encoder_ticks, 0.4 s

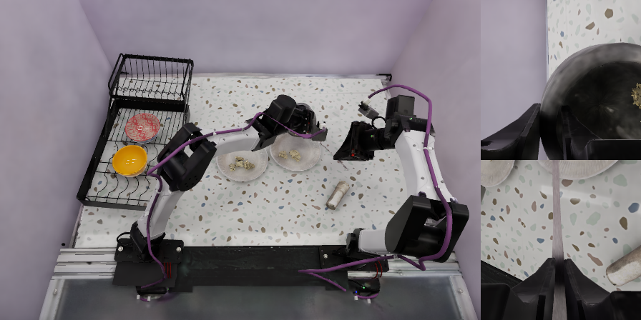R joints -10 77 64 -58 -36 -2, 262 -245 172, 36 53 -77, 8 -84 -54, 9. L joints -49 126 92 14 4 67, 440 -159 152, 57 -75 -34, -52 -1 -85, 16. Camera -195 32 942, 49 1 -87, 4 -100 1
1932,2920,2781,1383,1636,2030,9,1495,3478,3092,2209,2091,2809,16

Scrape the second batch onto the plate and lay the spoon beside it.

1930,2916,2774,1336,1618,2026,0,1497,3474,3087,2288,2093,2810,0
